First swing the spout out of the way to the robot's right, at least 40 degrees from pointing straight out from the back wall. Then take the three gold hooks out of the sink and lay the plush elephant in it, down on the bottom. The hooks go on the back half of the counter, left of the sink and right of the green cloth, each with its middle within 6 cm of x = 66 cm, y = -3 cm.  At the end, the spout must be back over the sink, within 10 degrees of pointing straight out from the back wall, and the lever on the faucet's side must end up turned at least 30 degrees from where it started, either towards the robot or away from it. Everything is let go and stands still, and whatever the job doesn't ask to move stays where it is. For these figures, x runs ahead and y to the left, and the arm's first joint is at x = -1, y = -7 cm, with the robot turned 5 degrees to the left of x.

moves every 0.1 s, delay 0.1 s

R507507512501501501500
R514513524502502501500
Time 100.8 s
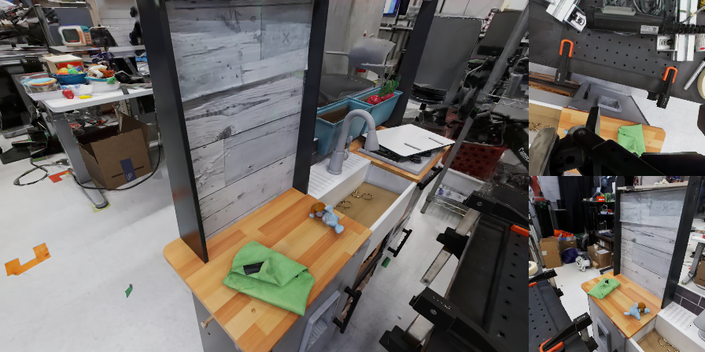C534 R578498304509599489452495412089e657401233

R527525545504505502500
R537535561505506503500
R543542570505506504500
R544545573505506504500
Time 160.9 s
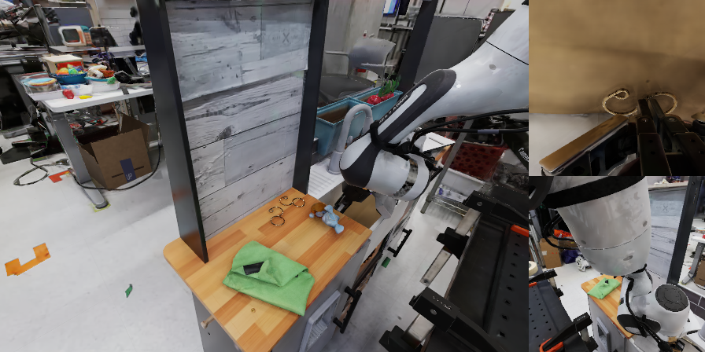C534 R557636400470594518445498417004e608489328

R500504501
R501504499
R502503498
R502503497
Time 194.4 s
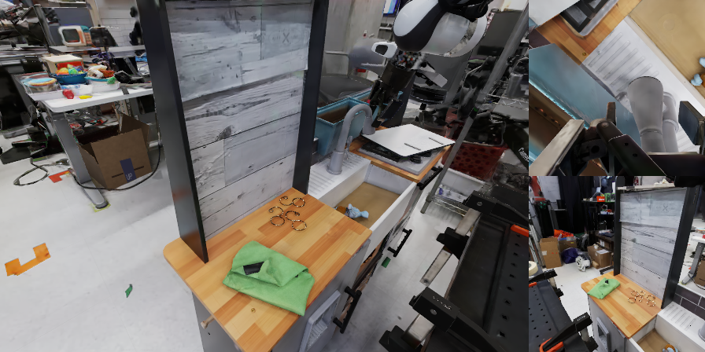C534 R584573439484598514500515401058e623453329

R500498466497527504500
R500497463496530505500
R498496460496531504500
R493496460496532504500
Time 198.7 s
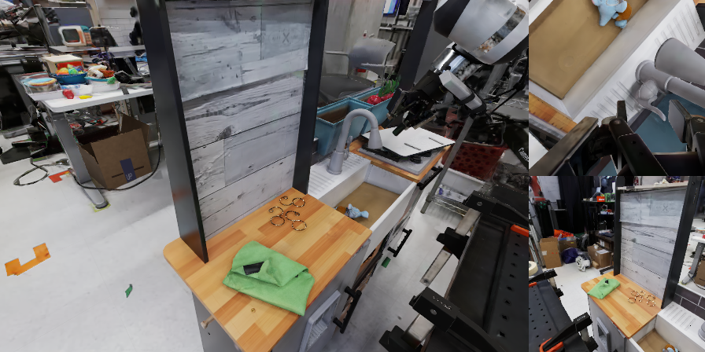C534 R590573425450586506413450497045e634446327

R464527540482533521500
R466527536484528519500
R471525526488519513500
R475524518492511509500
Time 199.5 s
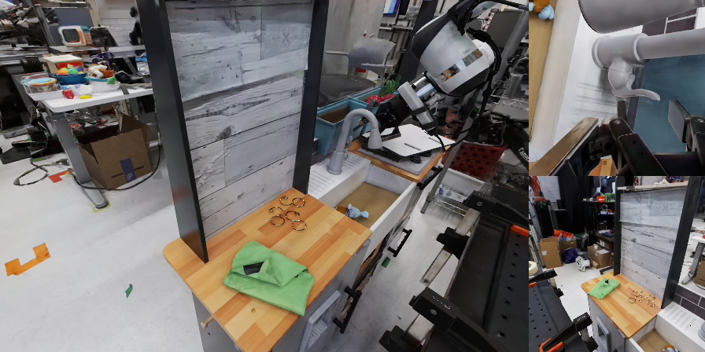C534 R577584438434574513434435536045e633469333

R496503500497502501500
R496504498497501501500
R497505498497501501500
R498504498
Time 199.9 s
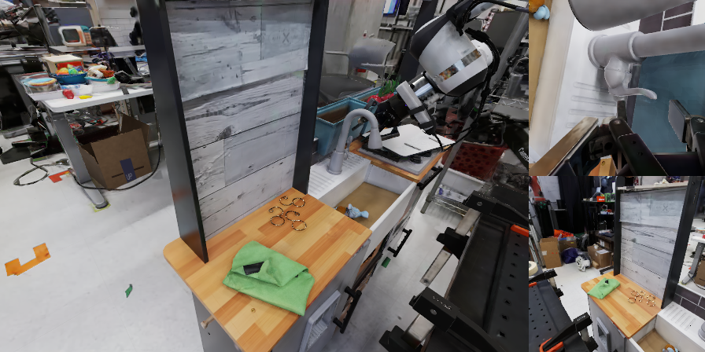C534 R576584439433574513435434538045e632471333

R499503499
hold
hold
hold
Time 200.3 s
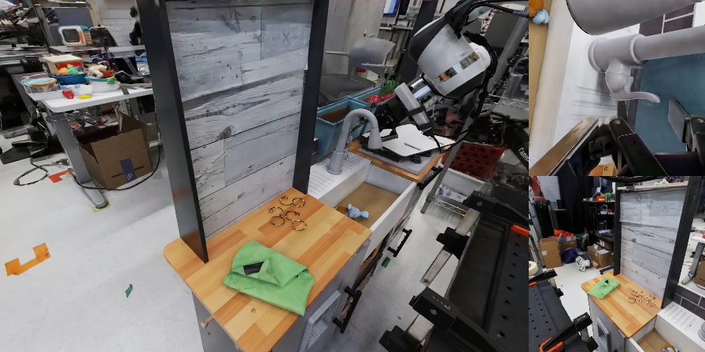C534 R575585439433573512436435540045e632472333

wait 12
R495506500
R489512502
R484517503
R481521506
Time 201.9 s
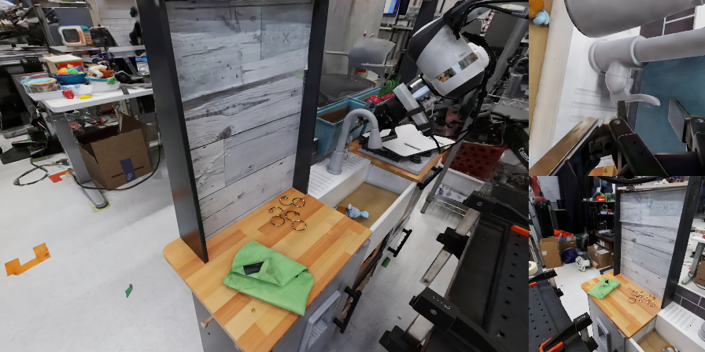C534 R574586438433574511435435539045e631473333

R486517507
R492512508
R505509502
R516508496
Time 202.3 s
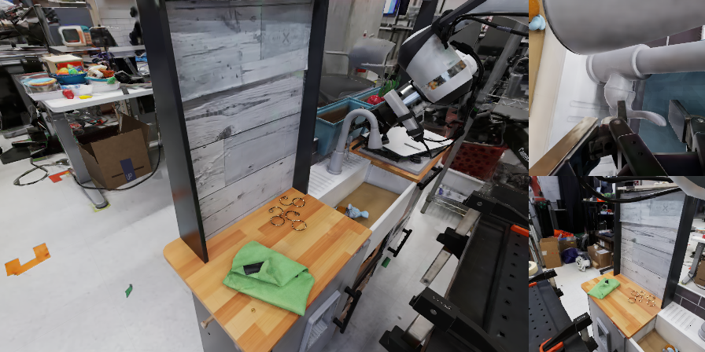C534 R570590438434574510434436539045e629477333

R523508489
R526509483
R525509480
R521507480
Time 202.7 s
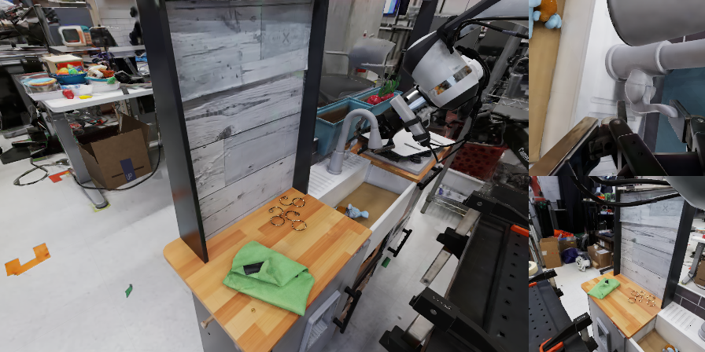C534 R575594435434575509434437540045e631477333

R512501485503501501500
R506498490503501501500
R505498491
R505499492
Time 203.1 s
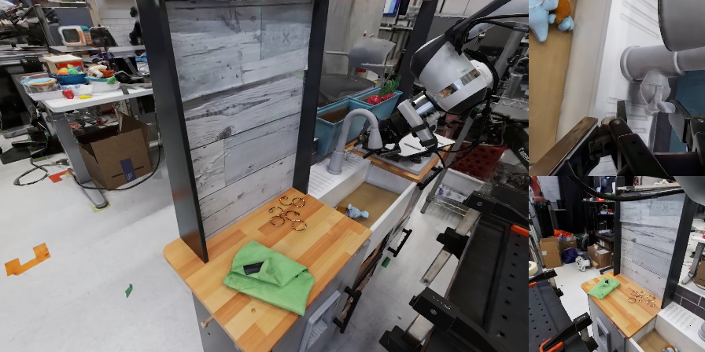C534 R578595433433574510435436540045e634475333

R505500492
R505500493
R505501493
R505501494
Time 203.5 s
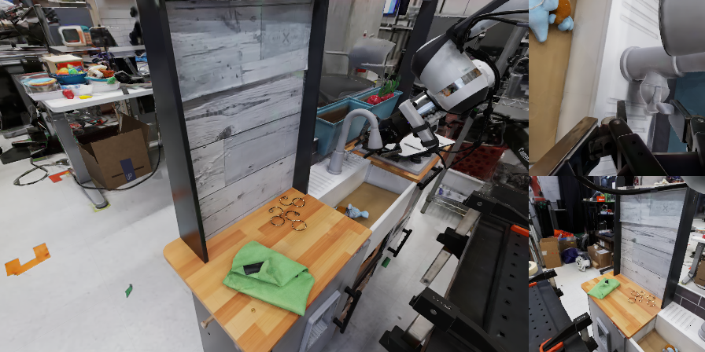C534 R579594432433574512435435540045e635473333

R504503495
R503503495
R503504495
R503504496
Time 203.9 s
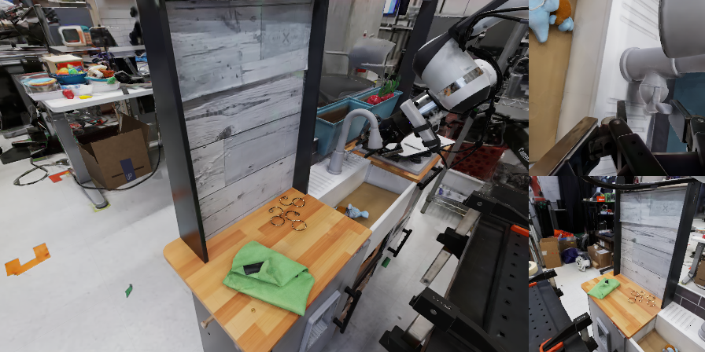C534 R579594432433573512435435539045e635472333

R505496497
R507487499
R516476497
R523467496
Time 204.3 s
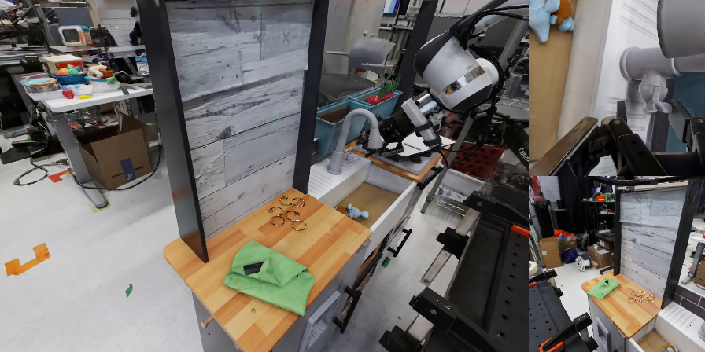C534 R580593432433573512435435540045e636470333

R522464495500499500513
R518464493500499500513
R510465492499498501529
R505467491499498501519
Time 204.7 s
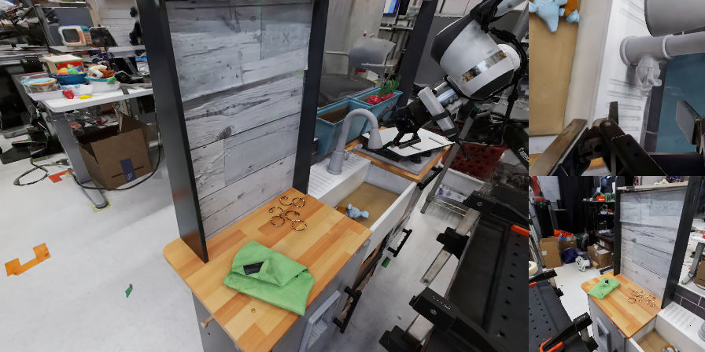C534 R589584432434574514435435540058e640462332

R501470491499498501531
R500473492499498502521
R497480494498498502511
R495486496498498502500
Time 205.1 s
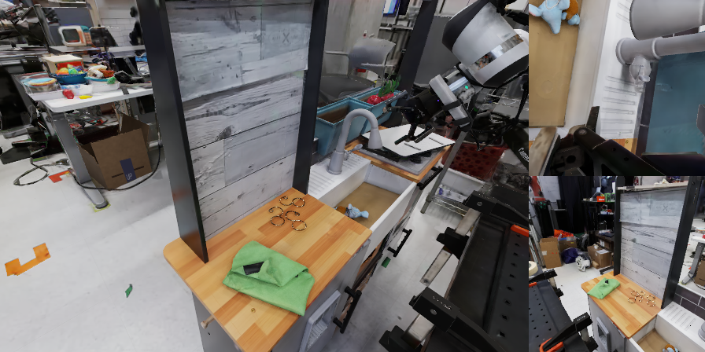C534 R592577431435575514434436539089e642455330

R493491498
R492494499
R492495499
R493494500
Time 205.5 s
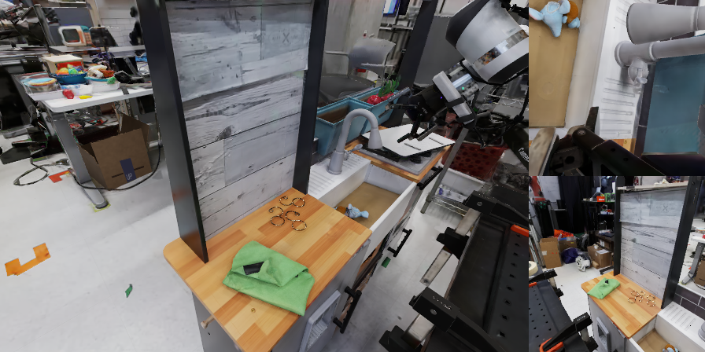C534 R592576430435575513434436539089e643454330

R494494501
R495495503
R497498503
R498500503
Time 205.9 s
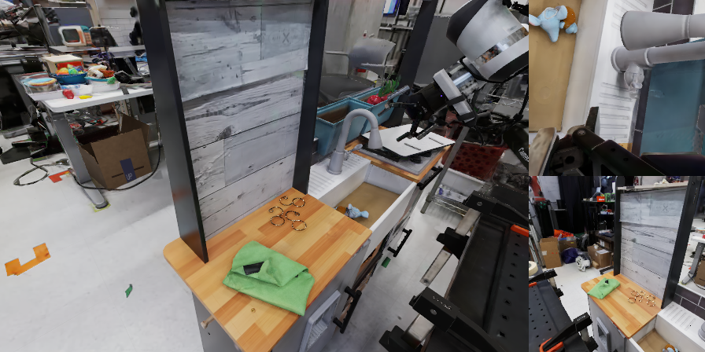C534 R591574429433574511435435539089e642453330

R499501503
R500502503
R501502503
R501503502
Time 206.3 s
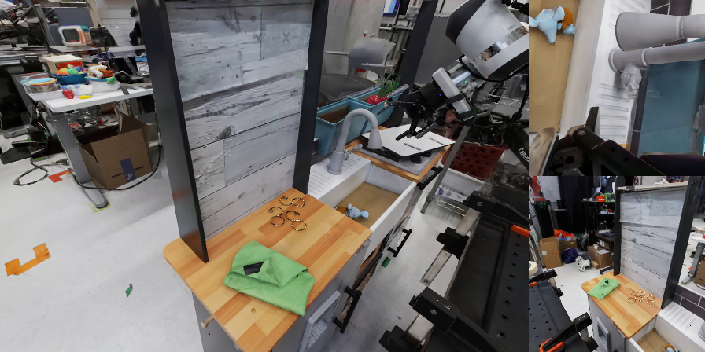C534 R590574429433574511435435539089e642453330

R501503502
R500503501
R500503501
R500503501
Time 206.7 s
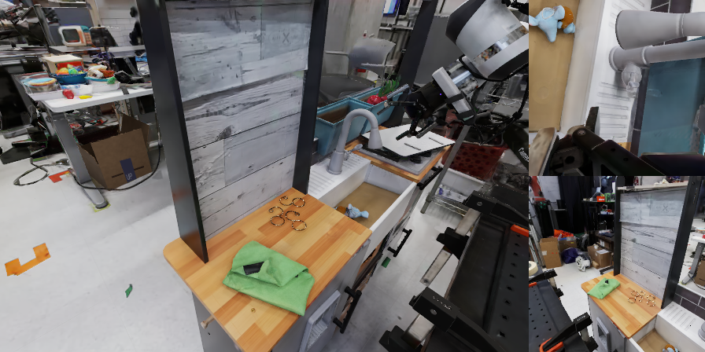C534 R590574430434574511435435539089e642453330

R500502501
hold
hold
hold
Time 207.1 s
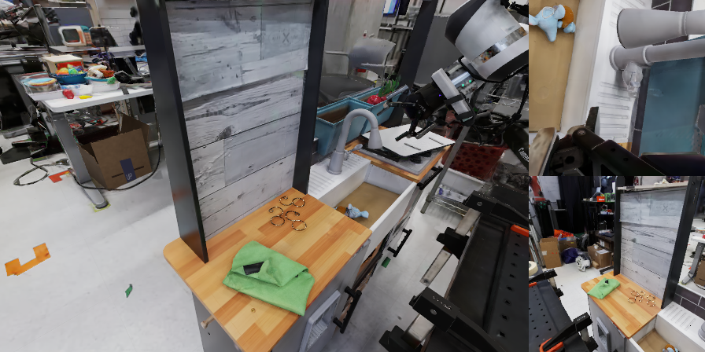C534 R590575430433574511435435540089e642454330

hold
hold
hold
hold
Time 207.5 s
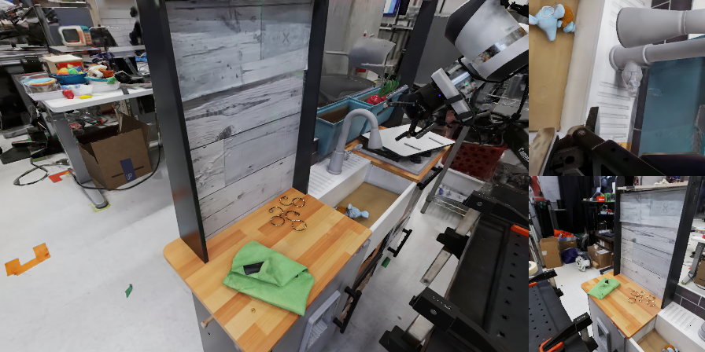C534 R590574430433574512435435539089e642454330

hold
hold
hold
hold
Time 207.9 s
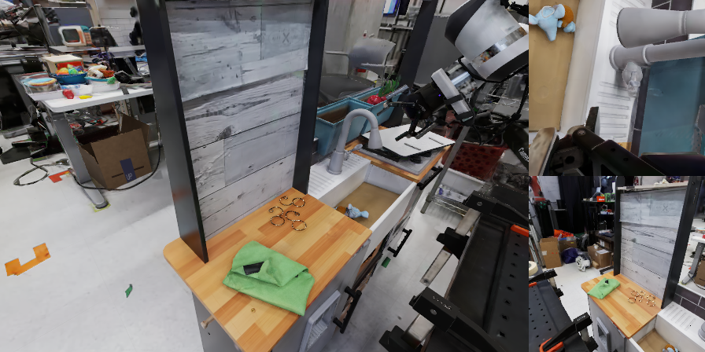C534 R590575430434574511435435539089e642454330

hold
hold
hold
hold
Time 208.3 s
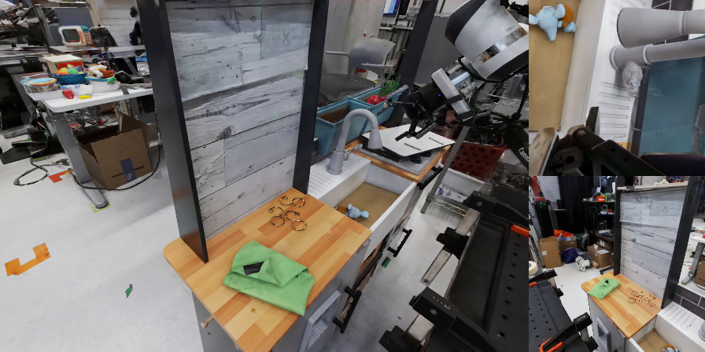C534 R590575430434574511435435539089e642454330

done
